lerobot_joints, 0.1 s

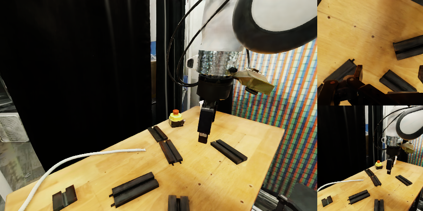R joints 12 -27 9 -147 3 124 -13, 386 143 228, 8 1 -100, -50 87 -4, 82. Camera 180 429 440, 78 -51 -35, -56 -83 -4
{"j1.pos": 11.7, "j2.pos": -27.2, "j3.pos": 8.6, "j4.pos": -146.8, "j5.pos": 3.3, "j6.pos": 123.5, "j7.pos": -13.4, "grip.pos": 100}

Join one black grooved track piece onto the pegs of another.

{"j1.pos": 12.2, "j2.pos": -22.6, "j3.pos": 6.7, "j4.pos": -144.9, "j5.pos": 2.2, "j6.pos": 126.5, "j7.pos": -21.9, "grip.pos": 100}
